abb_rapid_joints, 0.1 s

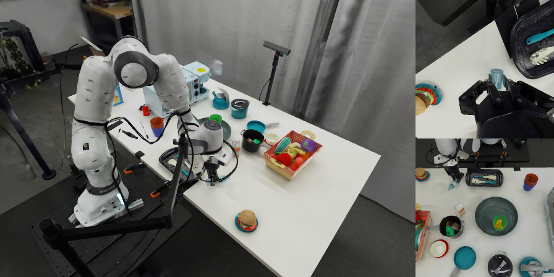R joints -26 22 -4 -145 9 168 -9, 377 -241 26, 0 0 -100, 50 86 0, 33. Camera -199 -748 977, 55 51 -66, 68 -73 0
MoveAbsJ [-26.2,21.8,-4.5,-145.2,9.0,167.6,-8.9], vmax, fine, tool0;
g_MoveTo 33.4;

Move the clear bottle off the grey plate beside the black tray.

MoveAbsJ [-26.2,21.5,-4.5,-145.6,9.0,167.5,-8.9], vmax, fine, tool0;
g_MoveTo 0.0;
